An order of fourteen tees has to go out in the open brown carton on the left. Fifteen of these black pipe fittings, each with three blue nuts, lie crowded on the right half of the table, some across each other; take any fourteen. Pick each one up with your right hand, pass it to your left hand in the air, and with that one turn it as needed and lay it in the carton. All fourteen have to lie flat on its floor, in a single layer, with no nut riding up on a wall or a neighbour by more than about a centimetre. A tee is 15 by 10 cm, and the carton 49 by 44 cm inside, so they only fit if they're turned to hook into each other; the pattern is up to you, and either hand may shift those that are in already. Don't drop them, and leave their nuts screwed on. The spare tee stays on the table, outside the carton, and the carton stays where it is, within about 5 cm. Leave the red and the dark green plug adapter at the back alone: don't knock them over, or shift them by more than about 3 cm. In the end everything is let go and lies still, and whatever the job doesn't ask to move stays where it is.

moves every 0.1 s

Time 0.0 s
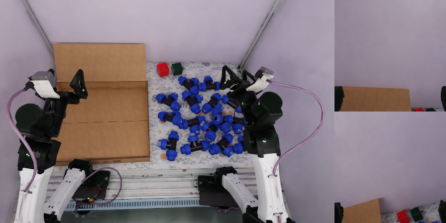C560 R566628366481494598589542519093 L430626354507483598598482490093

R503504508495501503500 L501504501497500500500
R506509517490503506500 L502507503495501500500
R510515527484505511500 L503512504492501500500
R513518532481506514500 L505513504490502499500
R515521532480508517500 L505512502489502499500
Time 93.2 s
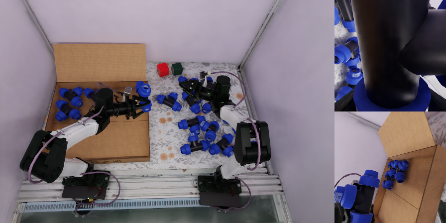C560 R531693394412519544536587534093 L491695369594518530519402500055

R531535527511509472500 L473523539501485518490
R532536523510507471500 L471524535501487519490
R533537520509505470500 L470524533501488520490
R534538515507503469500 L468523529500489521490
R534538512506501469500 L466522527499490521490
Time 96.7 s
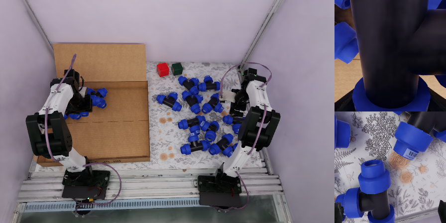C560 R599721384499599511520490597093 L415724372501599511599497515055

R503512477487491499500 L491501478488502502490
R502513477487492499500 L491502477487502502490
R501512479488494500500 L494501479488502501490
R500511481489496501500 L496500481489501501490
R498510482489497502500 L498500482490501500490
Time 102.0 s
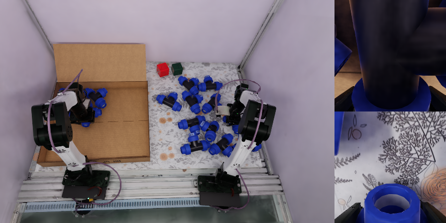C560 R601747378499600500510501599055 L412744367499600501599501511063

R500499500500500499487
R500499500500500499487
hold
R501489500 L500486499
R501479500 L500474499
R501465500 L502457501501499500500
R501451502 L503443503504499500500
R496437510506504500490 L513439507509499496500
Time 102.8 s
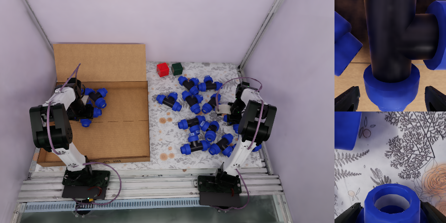C560 R601741378498600498510503599055 L412735369499600502599501511063

R490431514510507502490 L523442509513498493500
R479436517513512506490 L533452510515498488500
R469443520515516509490 L538459514516498485500
R462452522516518512490 L540464517518498483500
R458456525517518514490 L540465521519498483500
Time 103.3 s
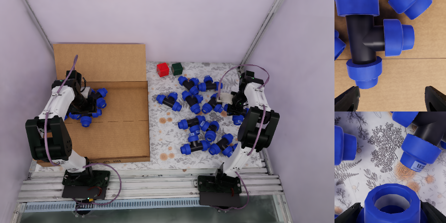C560 R594723383493599512524490597055 L421721372509598516599489510063

R469464522514515511490 L531471519517498486500
R469463524515515512490 L532472521517499485500
R468461528517515514490 L533472521518499484500
R472464527516512512490 L529477518515500486500
R467460528518512514490 L532475517516501485500
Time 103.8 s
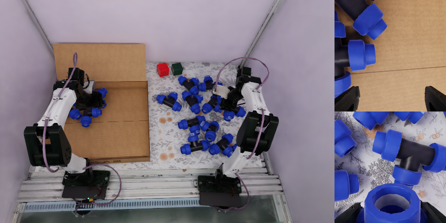C560 R584716387483596523541486590055 L431714377522593531596475508063

R464458529518513516490 L534474517517502483500
R470463526516511514490 L529479514514501485500
R465462525516511517490 L533476514515503484500
R462461524516511519490 L536473515516504483500
R468467521514509517490 L531477513515504485500
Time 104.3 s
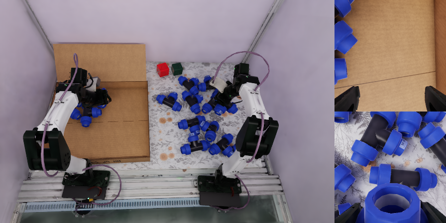C560 R574709393473589536555483582055 L440710381535585540592461501063

R462464520514508519490 L534474512516505483500
R459461520515508522490 L535472512516505482500
R465466518513506519490 L530474510514505484500
R460462517513506522490 L534472509515507483500
R458458518513505524490 L536470508516508482500
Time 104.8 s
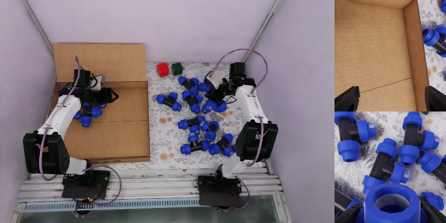C560 R564703396461580545565489575055 L450706383549574547585448493063

R464463516512504520490 L531474506514507484500
R459459513512503523490 L534471504515508483500
R456456512512502526490 L535469503516509482500
R463460510511502522490 L530472502514508484500
R458456508511500524490 L533470499514510483500
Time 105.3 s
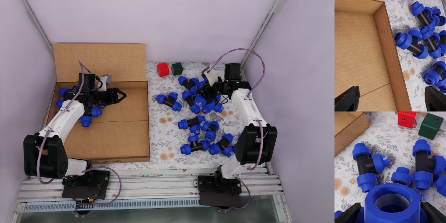C560 R553698397448569550571502571055 L460703384562561549576438481063

R455453507511499526490 L534468498515512482500
R449452502509498530490 L538469492516514480500
R445450498508496533490 L541468488516516479500
R445448493507494534490 L540468485517517479500
R447447490506492534490 L539466483517518479500
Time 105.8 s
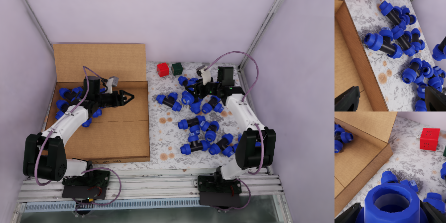C560 R538692395431552550568524569055 L471701381578544544560428466063

R448448485505490533490 L537467478517520480500
R449449481504488532490 L535469474517520480500
R451452475503486531490 L533472468517521481500
R453454471502484531490 L530475464516522481500
R457457466501483529490 L527477460516523482500
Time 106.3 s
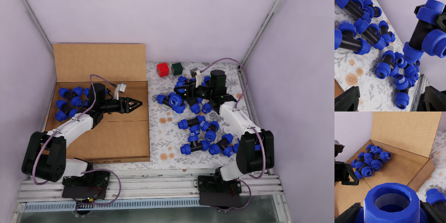C560 R523688387414531539550549571055 L483699371592525531538423449063

R459459461500481527490 L525478458516523483500
R470460470503485521490 L518480467514518487500
R473462467503484519490 L515485465513517488500
R477465467503485518490 L512489466511516489500
R478470465503485516490 L512494464510516491500
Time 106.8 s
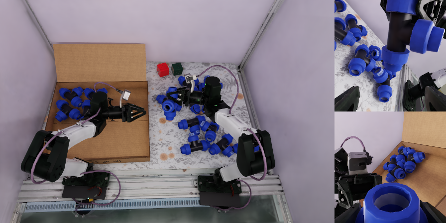C560 R513685377404516524528565571055 L489697360598510515517425436063

R479474466503485514490 L511495467509515492500
R483474471505487512490 L509492473509512493500
R486474475506489510490 L507493477508510494500
R488477478506491509490 L506495480506509495500
R489478481506492508490 L505495482506508495500
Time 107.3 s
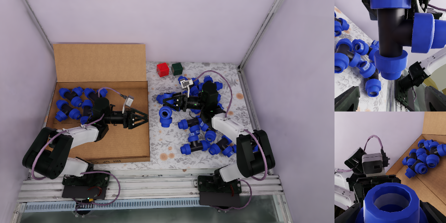C560 R508685369401508513515570569055 L492697352600505504506428431063

R491479483506493507490 L504497484505507496500
R491479484506494507490 L503497484504506496500
R492481485506494506490 L503496485504506497500
R492482484506494506490 L503497485504506497500
R493482487506495506490 L503497487504505497500
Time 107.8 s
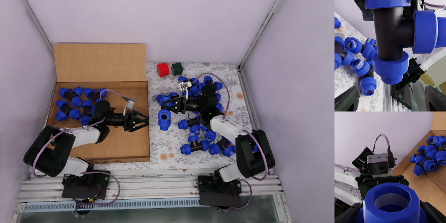C560 R507685366401506508510572568055 L493698349600503500502430429063

R494482490507496505490 L501497490503504497500
R495482492507497505490 L500497492502503498500
R496482494507497504490 L500496493502503498500
R496482494507497504490 L500496493502503498500
R496483494507497504490 L500496493502502498500
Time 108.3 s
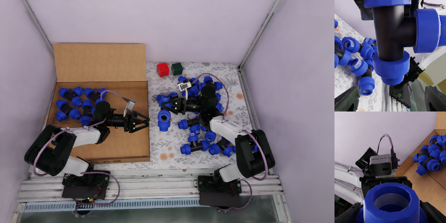C560 R506684364400504506507572569055 L494698348600502498500430428063

R496484495507498504490 L500497494502502499500
R498486497506499503490 L500498496
R499489499505500502490 L500498498
R500493500503500501490 L500498499
R500496501 L500498500
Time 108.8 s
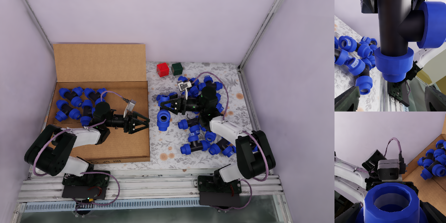C560 R505680362400501504504569573055 L494698347600501496498430428063

R500499502 L500498500
R500499502 L500498500
R500499502 L500498500
R500499502
R500499502
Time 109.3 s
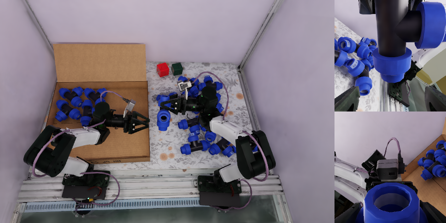C560 R505680363400500504503568573055 L494697346600501496498431427063

R500500502
R500501502
R500502501
R500503501
R500503501
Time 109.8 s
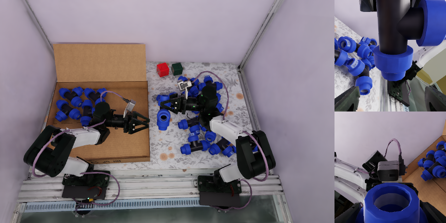C560 R505679363400500504503568573055 L494697346600501496498431427063

R500502501
R500502501
R500502501
hold
hold
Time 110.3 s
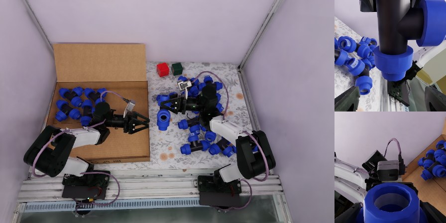C560 R505680363400501504503569573055 L494697346600501496498431428063

L504499501500501499530
L507499500500502498530
L514498500499502498520
L519498502499502498500
L523496503
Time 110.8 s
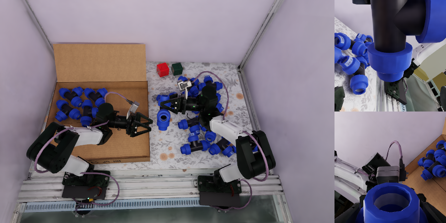C560 R505680363400501504503569573055 L497698344600501492495430428092

L526494505
L525495506500498498500
L523495507500497498500
L519496508499497498500
L512496509500496498500
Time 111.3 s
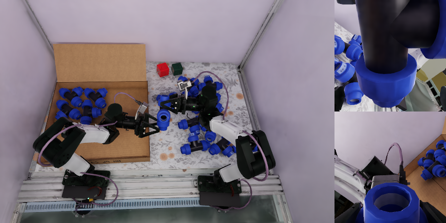C560 R505680363400501504504569573055 L506698343600500490493431428092

L510496508500497498500
L510496507500497499500
L512496506
L512497506
L512499506
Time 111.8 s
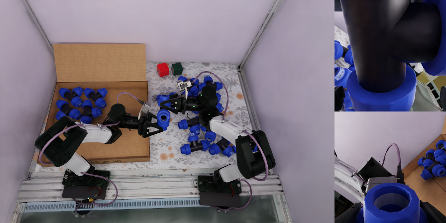C560 R505680363400501504504569573055 L509696343600499491493432427092

L510502507
L508501506
L505501507
L503501506
L503501506
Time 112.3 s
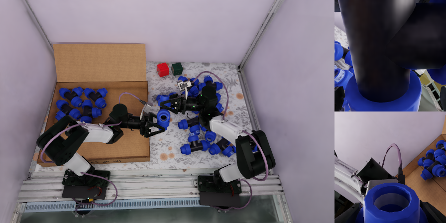C560 R505680363400501504504569573055 L511697344600499492494431428092

L503501506
L503501505
L502500505
L501499503
hold
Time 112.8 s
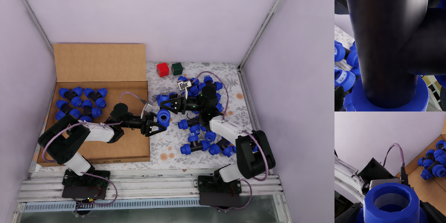C560 R505680363400501504504569573055 L512697345600500493495431428092

hold
hold
hold
hold
L500500500500500499460
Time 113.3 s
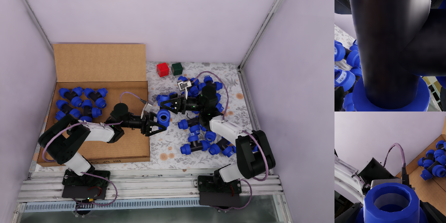C560 R505680363400501504503568573055 L512697345600500493495430429086

L500499500500500499460
L500499500501500499461
L499499500501500499485
L499499500501500499486
L499499499501500499486
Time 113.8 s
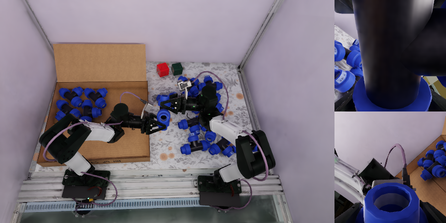C560 R505680363400501504504568573055 L512697345600499493495430429055

hold
hold
hold
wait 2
R500500500499500500540
R500501500499500500540
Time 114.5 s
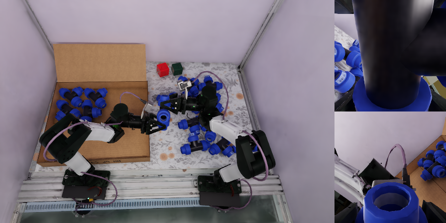C560 R505680363400500504503568573061 L512697345600499493494430429055

R500501500499500500532
hold
hold
hold
hold
R512501499 L486500502
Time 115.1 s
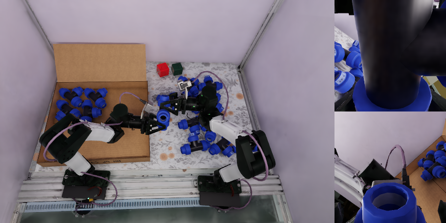C560 R505680363400500504503568573092 L512697345600499493494431428055

R524501499 L471500503
R526502509499503498500 L466498516497495503490
R523502518499506497500 L468491528496491503490
R513500519499505496500 L478487530496490504490
R504500527500506494500 L482492533493489506490
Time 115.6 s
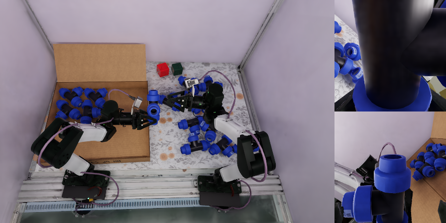C560 R512680368401502510509570571092 L501698353600502504504427432055

R500502537500509492500 L483493538491487507490
R499508536499509492500 L485493536493487506490
R499517540497511489500 L481493538493485507490
R499520542497512487500 L478495538493483508490
R499517537498511488500 L480494533494486507490
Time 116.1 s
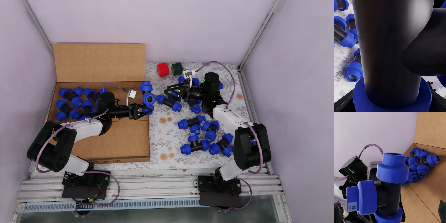C560 R511681382403511519522568570093 L494699366597512521522420444055

R499520536498511485500 L475493534494484507490
R501524535498511483500 L472495534493484508490
R500521529499508485500 L476494527495486507490
R500524526499507483500 L472493527495485508490
R499528522498506481500 L469494526494485508490
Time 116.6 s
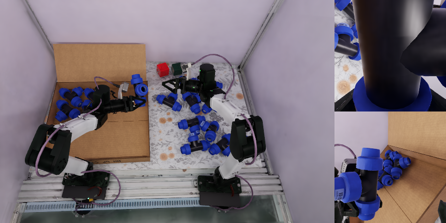C560 R511687395409527530540565565093 L485701376590524537539417459055

R498522517499504484500 L474493521496487507490
R498524515499503482500 L468493522495486508490
R499527513498502480500 L466495519493485509490
R499522510499501483500 L471492516495488507490
R500524509499500482500 L466493515495486508490
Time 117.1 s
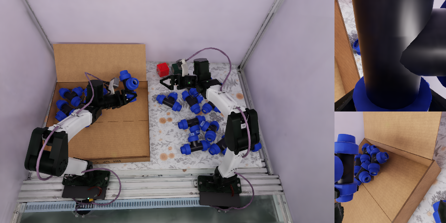C560 R511694402417544534555556562093 L473703384579537550552418478055

R502527505498500480500 L463496512493486509490
R502521504498499483500 L469494509495489508490
R502522503498498482500 L464494508494488509490
R504524500498497481500 L462495505493487510490
R503520499498497484500 L468493503494490508490
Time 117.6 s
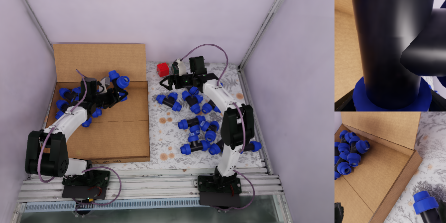C560 R512700406427559534565546560093 L460707387565551557562422498055

R503521497498496482500 L464494501493488509490
R505522495497495481500 L461496498492488509490
R504517496498495483500 L468495497494490508490
R505519494497494482500 L463495495492489509490
R507522492496493481500 L462496491491489510490
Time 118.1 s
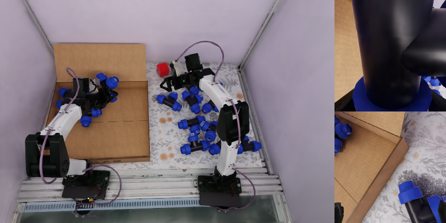C560 R514706407438572531571535561093 L448710387551564558568429518055

R506518492497493484500 L468494492493491508490
R507519490496493483500 L464496488491490509490
R508519487496492482500 L463498484489490509490
R506515489497492484500 L468495485491492508490
R507516487496491483500 L465496482490491509490
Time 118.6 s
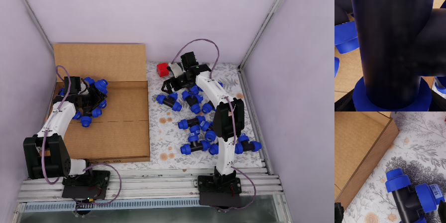C560 R516711406448582526572525564093 L435713384537575555571439536055

R510517486495490482500 L465499477488491509490
R509514487495491484500 L470497479489492508490
R510514485495491484500 L467497475488491508490
R511515483494490483500 L467497471486491508490
R510512484495490485500 L471496473488493507490
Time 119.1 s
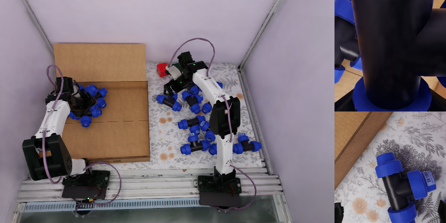C560 R520715405462590520570514569093 L422717376522586546569453555055

R510512484494489484500 L470497469486492508490
R512513482493489483500 L471499465484492508490
R511511483494490485500 L475498467485493507490
R512512481493489484500 L473499463484493506490
R513512479492488483500 L474500460482493506490
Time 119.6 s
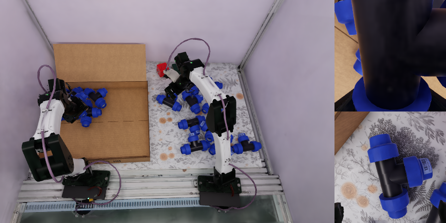C560 R523719402475596513566507575093 L412719367511594533566469569055

R512509482493489485500 L477499463483494505490
R513510480492488485500 L478500459481494505490
R514510479492488485500 L481502459481495504490
R513508480492488486500 L481503458480495503490
R509506483493490489500 L488502467484497502490
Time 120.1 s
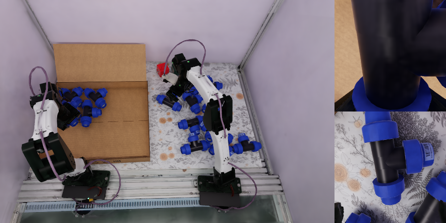C560 R527721400487599507558502581093 L404721356503598517560485578055

R508506483493491490500 L491502471486498501490
R508507484494492491500 L494502474487499501490
R507507485494492491500 L494503474488498500490
R506507485494493492500 L495505474487498499490
R505508485493493493500 L497505476488499499490
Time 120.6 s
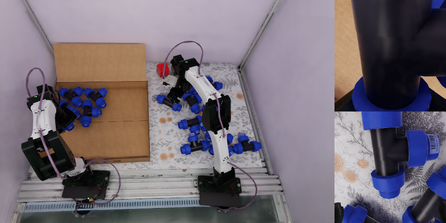C560 R528723398493600504554500584093 L400722351499600510558492581055

R505507486494494493500 L499506476488499498490
R505505487494494494500 L500505476488499498490
R505504487495495494500 L500506475488499498490
R504504487495494494500 L500507474488499498490
R503503488495495495500 L502506476489499498490
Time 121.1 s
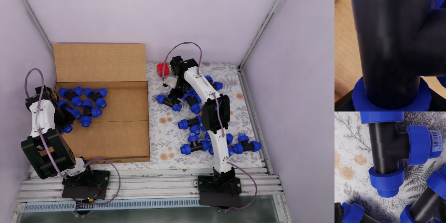C560 R529724398497600503551499586093 L398723349498600505557497582055

R503503487495495495500 L504504478490500497490
R502503488495496496500 L505503481491500497490
R502502488495497496500 L505502482491500497490
R502502488495497497500 L505502482491500497490
R501502490496497497500 L506502482491500497490
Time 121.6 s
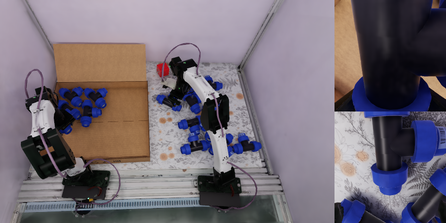C560 R529725396499600501549500587093 L398724347498600503557499582055

R501501493497498498500 L505502483492500497490
R501500497 L505501486494500497490
L503500491496500498490
L502500495
L502500498
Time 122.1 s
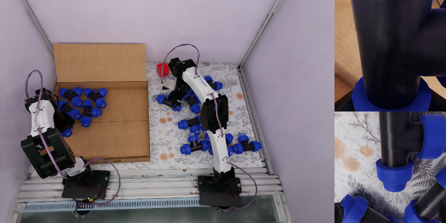C560 R530725395501600498548501588093 L399724344500600497557502582055

hold
hold
hold
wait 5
R500505502501499500487 L499506502
R499510503502498500487 L499512502
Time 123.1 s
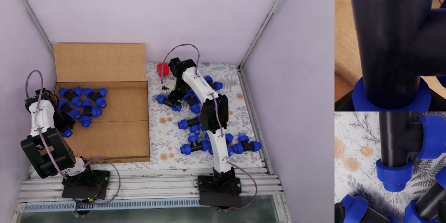C560 R530725395501600498548501588090 L399724343500600497557502582055

R499518503502498500490 L499520501
R500524501 L499524502501500500490
R500525501 L498525504
R499522502 L497524505503500501490
R499522503 L496523506503500501490
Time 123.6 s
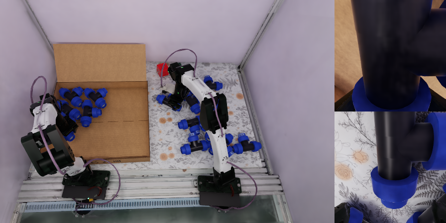C560 R530734395501600498547501588080 L400733342501600495557503582055

R499522502 L496523506503500501490
R499521502 L496521506503500501490
R499519501 L496519506503500501490
R499517501 L497515506503500501490
R500513500 L497510506503499501490
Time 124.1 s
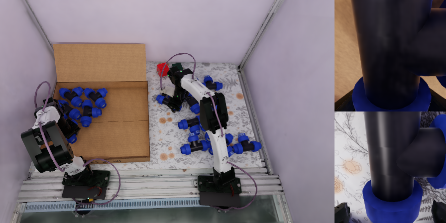C560 R530740395501600499547500588080 L400740342501600496557503582055

R500512499 L497509505
R501513499 L498509504
R501515497 L498510503
R502516497 L499511502
R502517496 L499510502
